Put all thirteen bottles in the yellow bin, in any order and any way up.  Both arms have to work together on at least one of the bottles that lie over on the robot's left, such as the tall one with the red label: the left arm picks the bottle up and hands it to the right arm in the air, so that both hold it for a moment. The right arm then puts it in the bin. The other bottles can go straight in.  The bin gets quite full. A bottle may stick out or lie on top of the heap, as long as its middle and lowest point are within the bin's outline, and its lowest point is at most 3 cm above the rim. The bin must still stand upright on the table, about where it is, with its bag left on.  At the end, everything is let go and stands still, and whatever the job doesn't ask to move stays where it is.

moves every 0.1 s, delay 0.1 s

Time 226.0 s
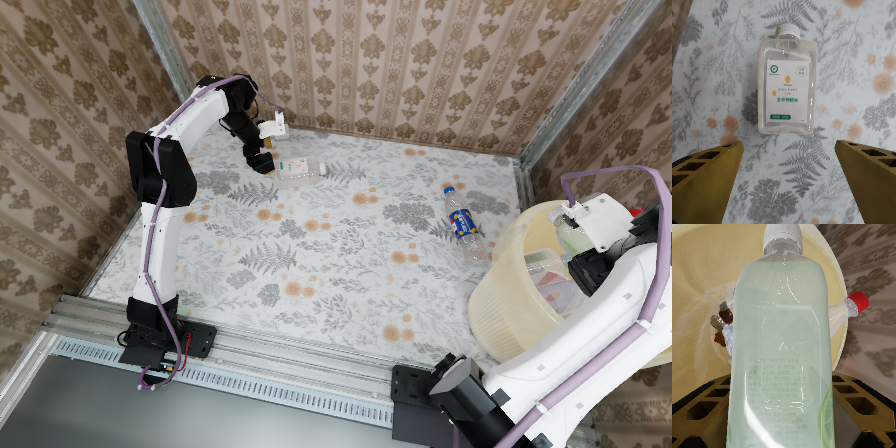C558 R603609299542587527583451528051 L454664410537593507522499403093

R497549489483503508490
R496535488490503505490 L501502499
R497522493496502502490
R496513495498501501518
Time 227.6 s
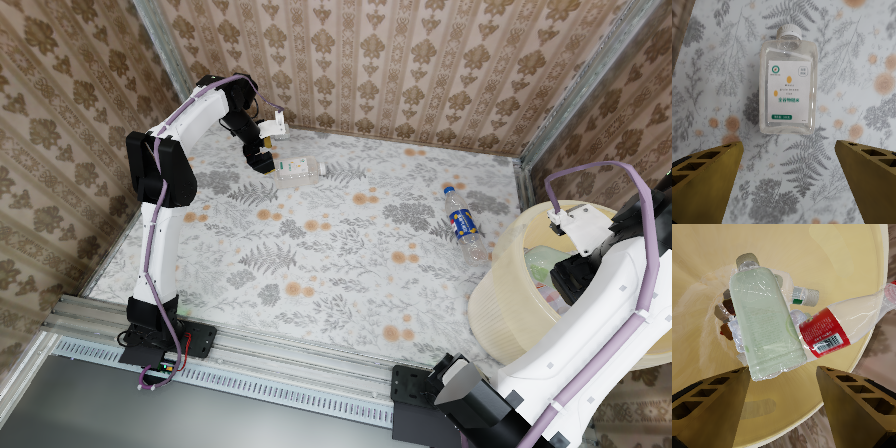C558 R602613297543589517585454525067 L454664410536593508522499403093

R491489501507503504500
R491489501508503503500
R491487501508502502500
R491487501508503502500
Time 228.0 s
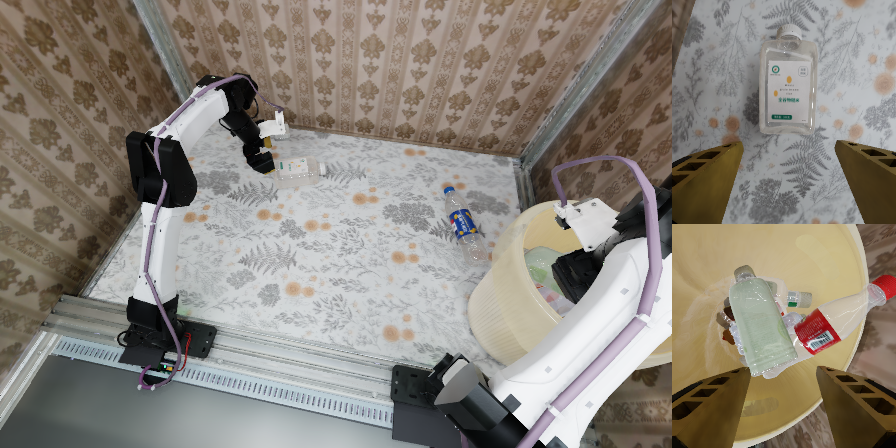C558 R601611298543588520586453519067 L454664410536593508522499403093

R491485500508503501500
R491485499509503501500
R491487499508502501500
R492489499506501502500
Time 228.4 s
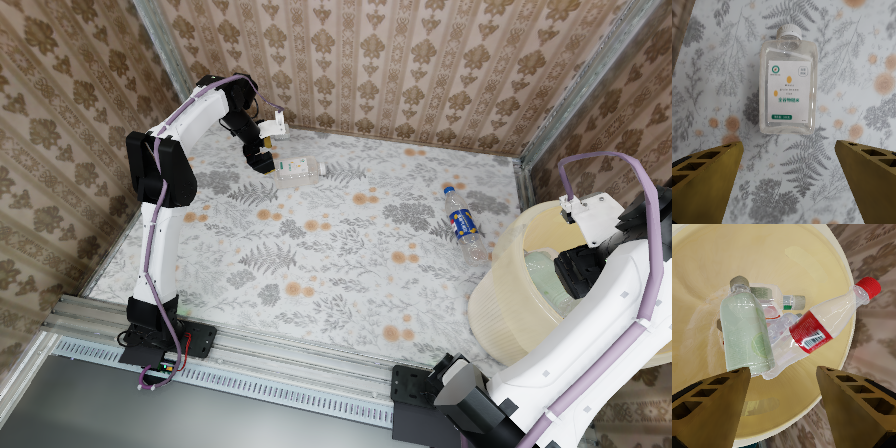C558 R601608298545586524587452513067 L454664410536593508522499403093

R492491499505500502500
R493493499503500502500
R493496499503499502500
R493496499502499502500
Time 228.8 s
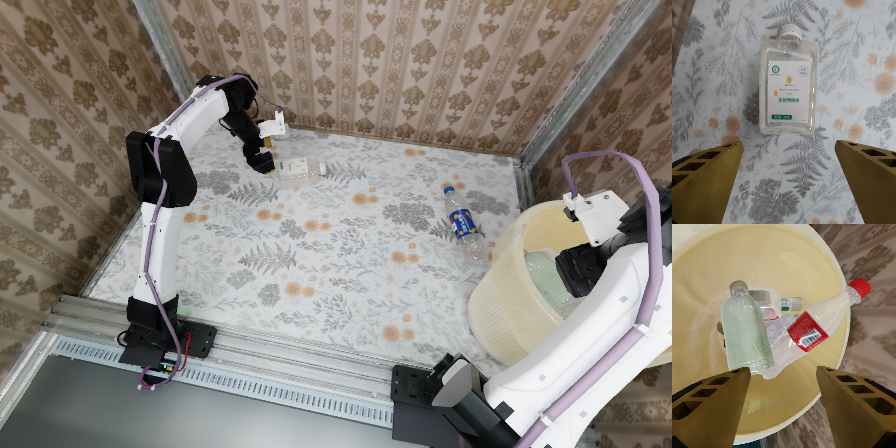C558 R601607298545585525586451511067 L454664410536593508522499403093

R493496499502499502500
R494496499
R496497499
R497499499
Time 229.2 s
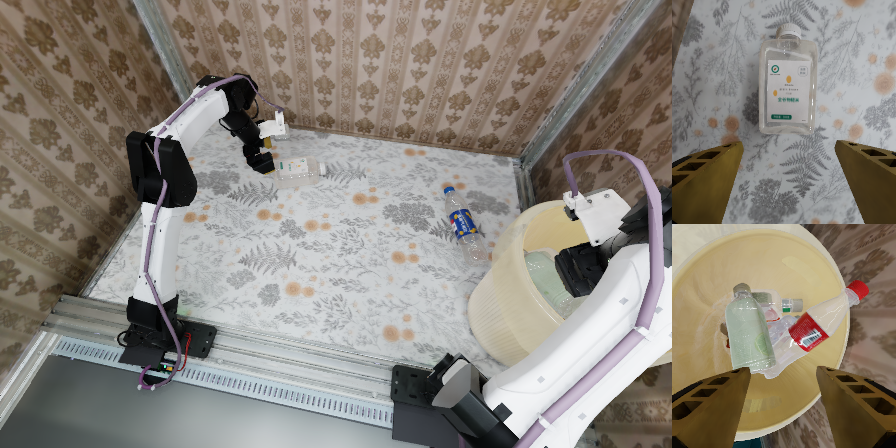C558 R599606298544586527587452511067 L454664410536593507522499403093

hold
hold
hold
hold
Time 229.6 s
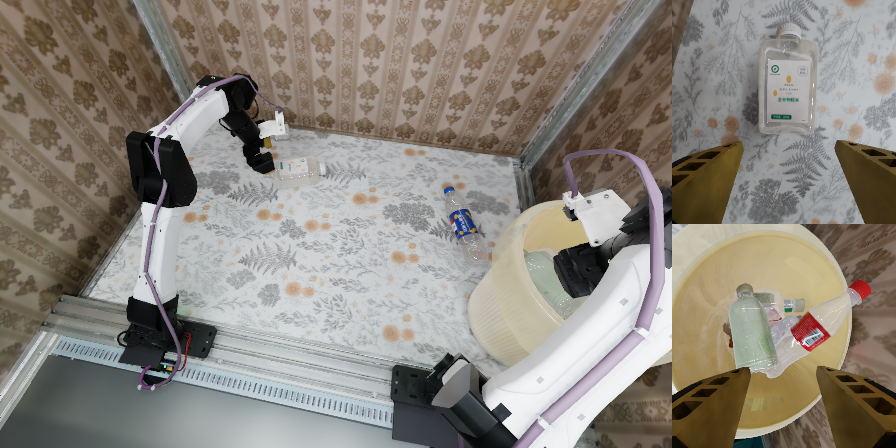C558 R599606298543586527587453511067 L454664410536593507522499403093

L501503501501501496500
L502507502502503492500
L504508503503504489500
L505499509506505485500
L509502513509504487500
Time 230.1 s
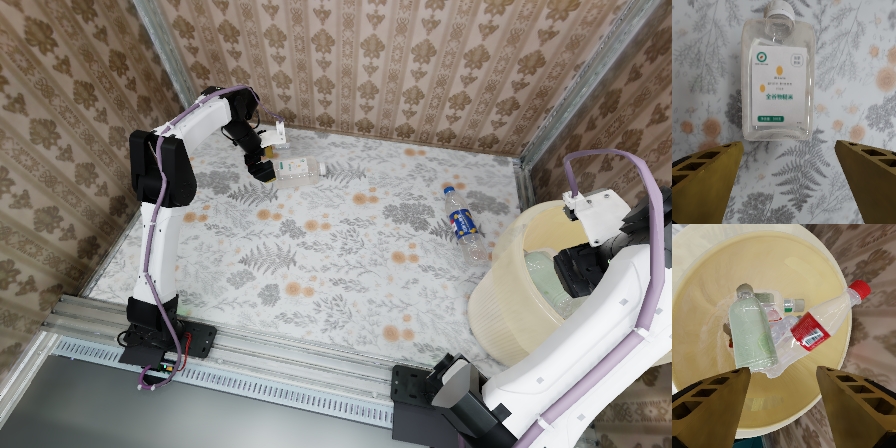C558 R599606298543586527587453511067 L454672408539592502521493402093

L513510513509504490500
L514510510508503493500
L517512511508503494500
L518519512507502494500
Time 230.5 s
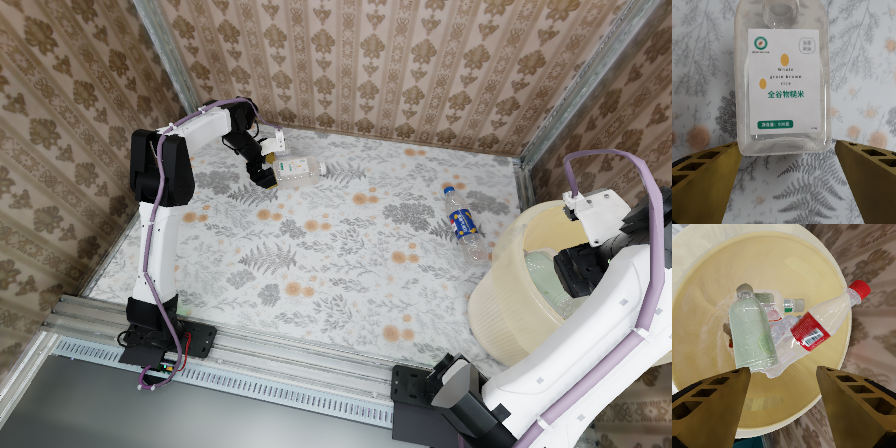C558 R599606298543586527587453511067 L455679409545589504520494402093

L517517509505502495500
L516513506503502496500
L513504505503501496500
L510496504503501496500
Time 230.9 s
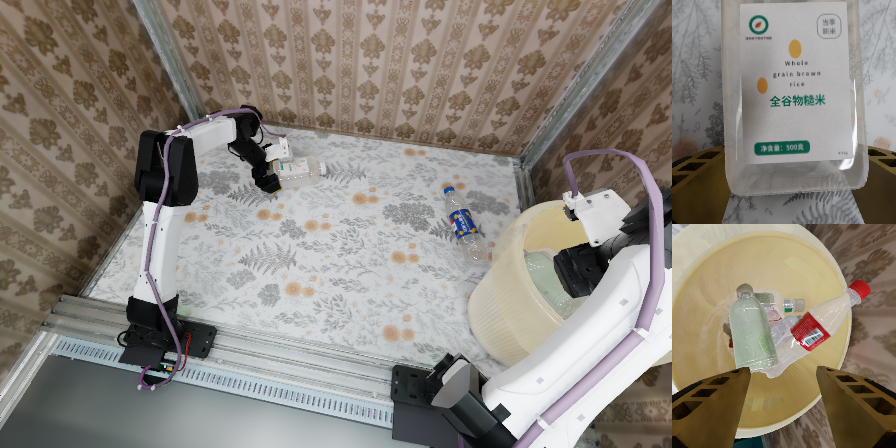C558 R599606298543586527587453511067 L457686411546589506519497402093

L508494503502501496500
L508493502502501497500
L508493502501501497500
L508493502501501497500
L507493502501501497500
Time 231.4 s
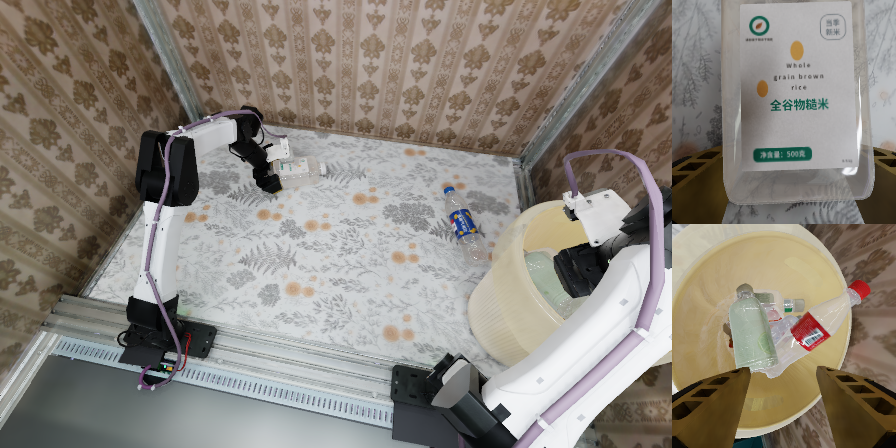C558 R599606298543586527587453511067 L457686411546588507518498402093

L506494502
R492491508504495498526 L504495503
R484481516508490497526 L502495503
R474476523512485496514 L501496503502499499460
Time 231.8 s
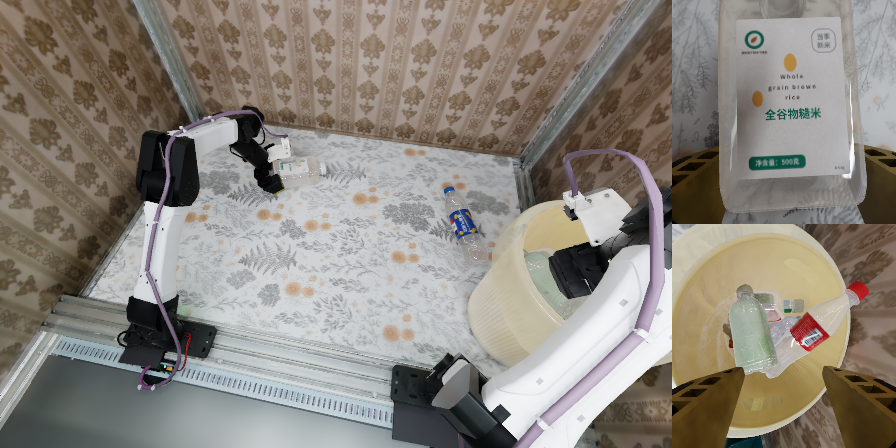C558 R598604299544585529587452512086 L459686411548587506517497402093

R468476526513483496500 L501496503502499500460
R474485520510487498500 L501496503501499500460
R475488522511487498500 L500497501501500500460
R474491526512486497500 L499497501501500500460
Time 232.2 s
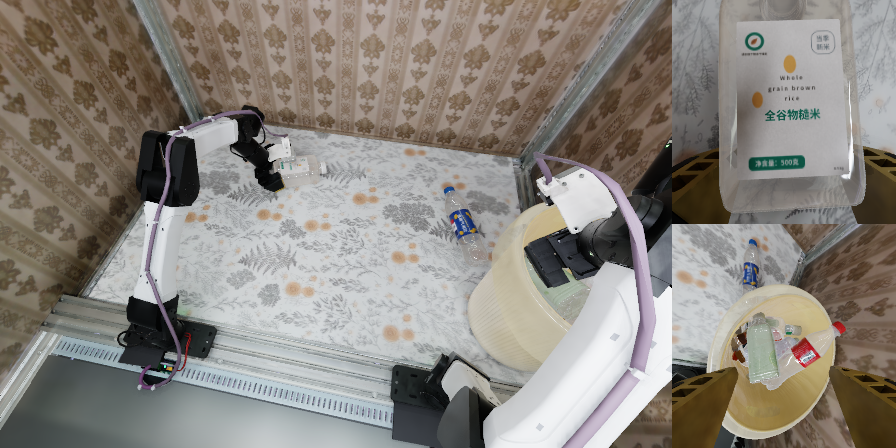C558 R589598304541579545581446520093 L459685412549587507518498402084

R468497531514482494500 L499497501
R468505532514482492500 L499497501
R473511532515484490500 L499497501
R477512534516486488500 L499497501
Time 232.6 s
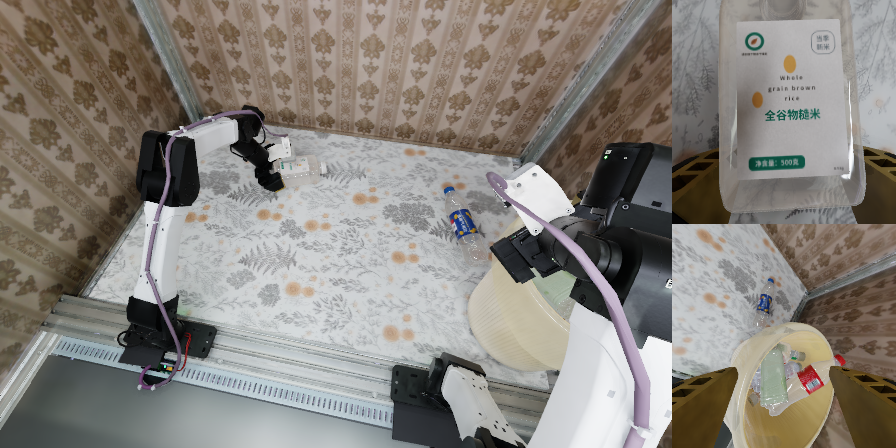C558 R575598311531571563573440533093 L459685412549587507518498402084

R480512535518488487500 L499497501
R480511536519488486500 L499497501
R483508535520490486500 L498483499
R484506533520491487500 L497468498
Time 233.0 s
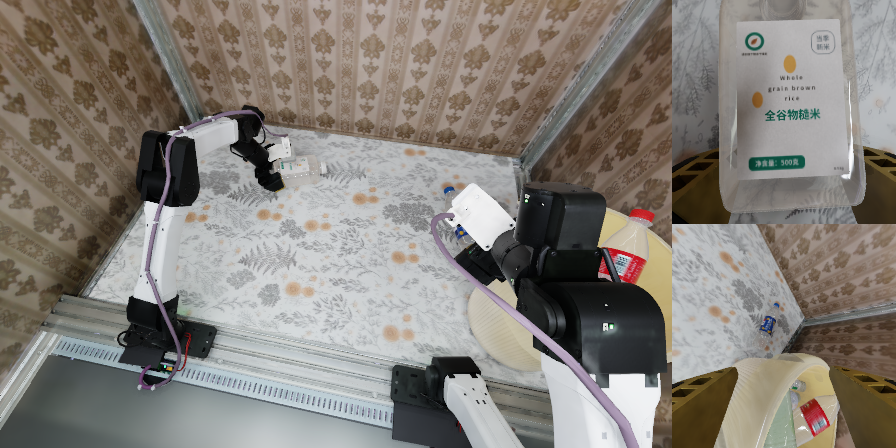C558 R564607317522560577558428539093 L459685412549587507518498402084

R488501529518494489500 L497461498
R488501527516494489500 L503453490501503500490
R487500525516494489500 L510452480501505499490
R484504524515493489500 L516454471500507499490
